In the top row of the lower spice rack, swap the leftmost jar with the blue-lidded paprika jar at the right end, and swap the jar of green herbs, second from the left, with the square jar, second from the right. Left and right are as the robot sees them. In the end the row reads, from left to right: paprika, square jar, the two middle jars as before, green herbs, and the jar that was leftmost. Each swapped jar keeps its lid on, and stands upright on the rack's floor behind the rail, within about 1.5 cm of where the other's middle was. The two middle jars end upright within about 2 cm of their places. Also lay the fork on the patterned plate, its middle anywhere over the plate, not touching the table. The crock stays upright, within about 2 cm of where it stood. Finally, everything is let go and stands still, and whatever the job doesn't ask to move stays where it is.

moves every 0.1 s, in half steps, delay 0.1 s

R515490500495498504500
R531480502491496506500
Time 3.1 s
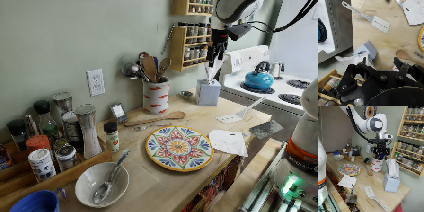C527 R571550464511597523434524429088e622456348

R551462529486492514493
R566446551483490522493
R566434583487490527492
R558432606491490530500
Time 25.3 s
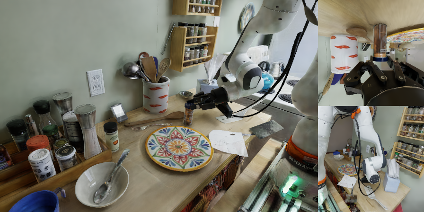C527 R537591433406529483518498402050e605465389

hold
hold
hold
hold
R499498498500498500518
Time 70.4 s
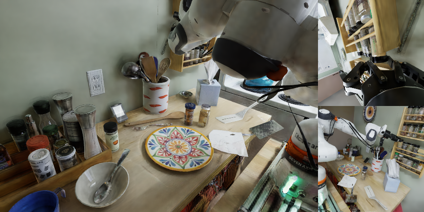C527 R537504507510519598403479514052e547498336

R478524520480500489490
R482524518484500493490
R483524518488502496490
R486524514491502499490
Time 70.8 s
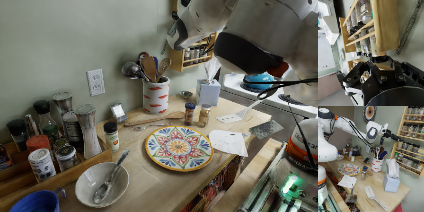C527 R535504508511524596402486515052e548496337

R486524514494502500490
R486524514494502500490
R486524514494502500490
R486524514494502500490
R486524514494502500490
R487528512494502500490
R489534509494502502490
R491538506494502502490
R493542505494502502490
R494548502494502502490
R496552500494502502490
R494552500494502502490
R494550500494502502490
R494550500494502502490
R494550500494502502490
R494550502494502502490
R494550502494502502490
R494550502494502502490
R494550502494502502490
R494544502493502505490
R495538504494502507490
R495530504494502511490
R494524507493502516490
R496522506494500517490
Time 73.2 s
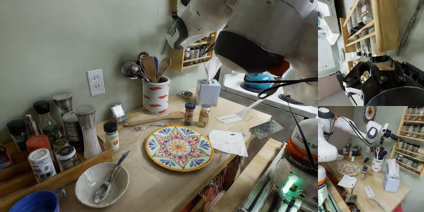C527 R536504507511525596402486515052e549496337

R495518504498500520490
R494518502502500521490
R493518499507500523490
R492518497512500523490
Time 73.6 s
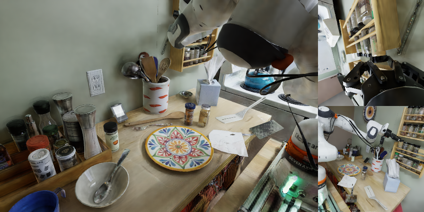C527 R537504508510526596403481515052e550494337

R491518495514500523490
R491518493515500522490
R491518493515500522490
R491518493515500522490
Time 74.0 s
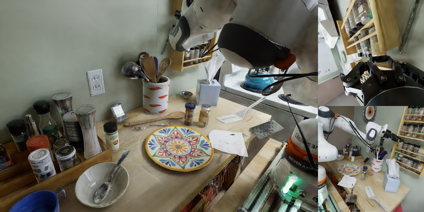C527 R538504507508521597404474514052e550494337

R489518494515500520490
R488518496511502517490
R484516498508502514490
R485516500505502511490
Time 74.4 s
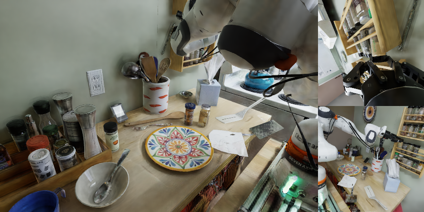C527 R539504506507517598406468512052e549494337

R483516500504502509490
R483516500504502509490
R483516500505502507490
R486516503
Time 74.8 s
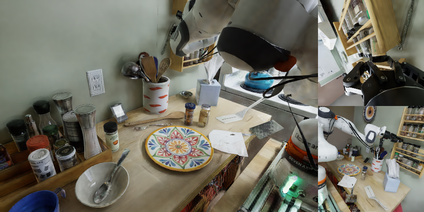C527 R538504505506515599407465511052e549495337

R489516505
R494514507
R497514508
R497514510
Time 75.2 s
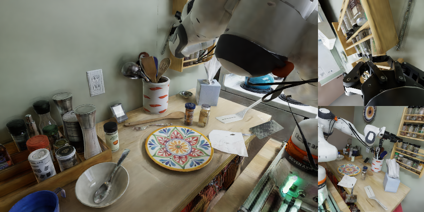C527 R537505505506514599407465511052e548497336

R497514510
R499508507497500503490
R502502504
R503496503496500506490
R504490500496500506490
R504490500496500506490
R500492500496498506490
R497492499496498506490
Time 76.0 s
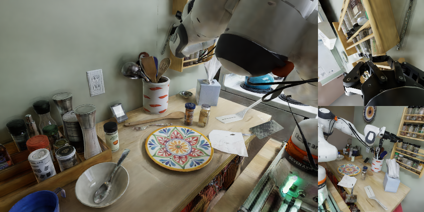C527 R538504505507514599407464512052e548497336

R496492500495498504490
R496492500
R496492500
R496492500
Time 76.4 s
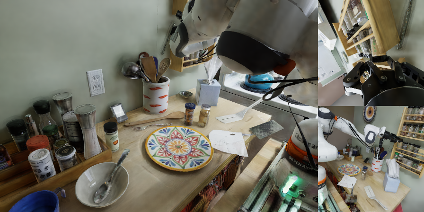C527 R538504505507515599408463512052e549495336

R496492500
R496492502
R496494502
R497494503
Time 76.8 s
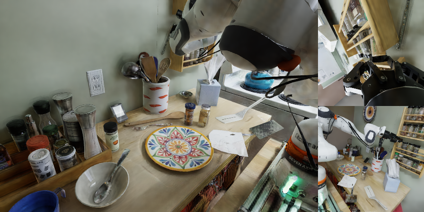C527 R538504504506517598408462512052e550494336

R497494503
R497494503
R497494503
R497494503
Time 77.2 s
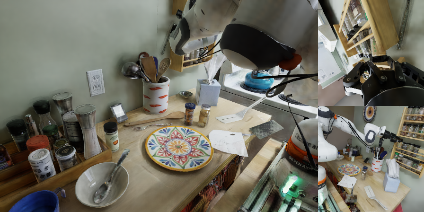C527 R538504504506517598408463512052e550494336

R497494503
R497494503
R500496504
R502496504
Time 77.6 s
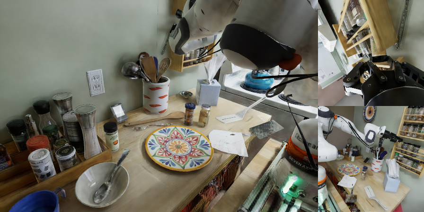C527 R537504504505517598408462511052e550494336

R503498503
R503498503
hold
hold
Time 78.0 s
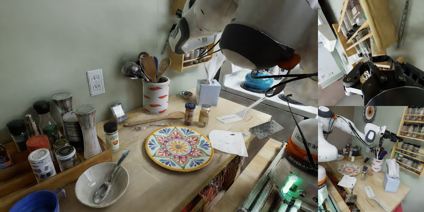C527 R538503505506517598408462512052e550494336

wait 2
R496506502497500497490
R493510505493500494490
R490514508487500490490
R489512511487500488490
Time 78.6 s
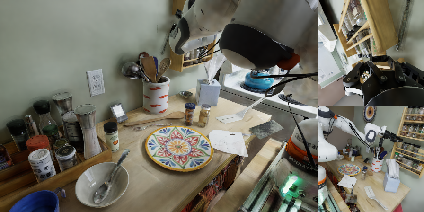C527 R537505505506519598407465512052e550494336

R491508510486500486490
R491504510485500485490
R491504510483500485490
R491502510483500485490
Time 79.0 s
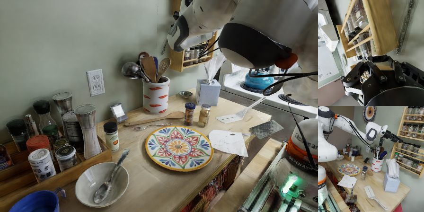C527 R536506507508526596405474515052e550493337

R491502510483498485490
R489504511483498485490
R491506510484498487490
R491506510485498489490
